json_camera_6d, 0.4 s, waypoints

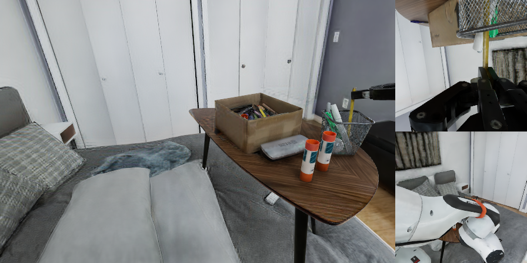R 429 -99 560, -81 3 59, -56 28 -78, 6. Camera 335, -6 -90 -42
{"arm": {"position": [0.429, -0.099, 0.560], "rotation": [0.190, 0.959, 0.211, -0.561, 0.282, -0.778], "gripper": 0.006}}

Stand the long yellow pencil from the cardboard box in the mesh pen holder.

{"arm": {"position": [0.433, -0.103, 0.567], "rotation": [0.194, 0.957, 0.217, -0.551, 0.289, -0.783], "gripper": 0.000}}
